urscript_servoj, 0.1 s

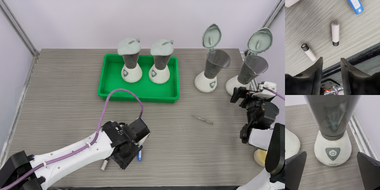R joints -22 106 36 64 -11 -1, 449 -453 104, 98 -19 -8, -19 -98 -1, 88. L joints -53 95 67 -56 -1 -13, 164 80 68, 7 -6 -100, -64 -77 0, 28. Camera -3 7 850, 50 -1 -86, -1 -100 1
servoj([-0.3879, 1.8426, 0.6345, 1.1219, -0.1962, -0.0175]) # right
rq_move(3) # right
servoj([-0.9196, 1.6644, 1.1679, -0.9787, -0.0233, -0.2236]) # left
rq_move(174) # left

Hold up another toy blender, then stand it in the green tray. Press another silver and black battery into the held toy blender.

servoj([-0.3887, 1.8499, 0.6461, 1.1178, -0.1968, -0.0186]) # right
rq_move(0) # right
servoj([-0.9216, 1.6680, 1.1615, -0.9701, -0.0227, -0.2279]) # left
rq_move(175) # left
